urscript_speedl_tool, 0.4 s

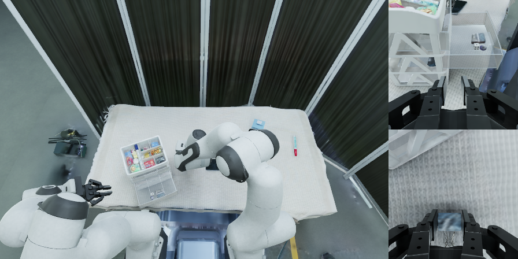R -71 1202 586, -24 97 4, 15 0 99, 28. L -444 1061 366, 76 57 31, 38 0 -93, 20. Camera 1243, -1 83 56, 100 2 0

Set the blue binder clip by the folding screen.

speedl(in_tool([-0.003, 0.000, 0.014, 0.00, 0.00, 0.00]), a=5) # right
rq_move(255) # right
speedl(in_tool([0.000, 0.000, 0.000, 0.00, 0.00, 0.00]), a=5) # left
rq_move(195) # left
